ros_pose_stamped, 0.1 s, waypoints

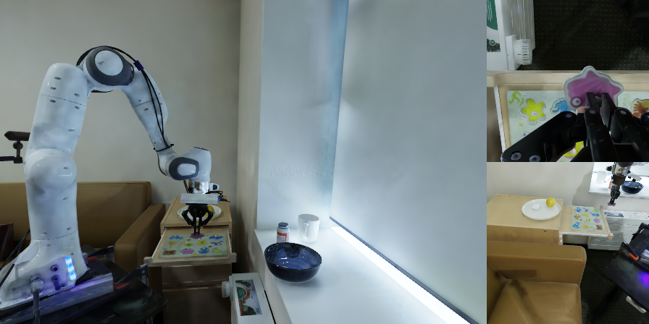R 434 -122 93, -7 3 -100, -68 73 7, 11. Camera -204 -851 506, 79 60 -13, 61 -79 0
pose: {position: {x: 0.4336, y: -0.1220, z: 0.0925}, orientation: {x: 0.369, y: -0.929, z: -0.029, w: 0.027}}
gripper: {position: 0.0113}

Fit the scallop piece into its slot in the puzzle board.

pose: {position: {x: 0.4530, y: -0.0491, z: 0.0350}, orientation: {x: 0.574, y: -0.818, z: -0.029, w: 0.023}}
gripper: {position: 0.0000}
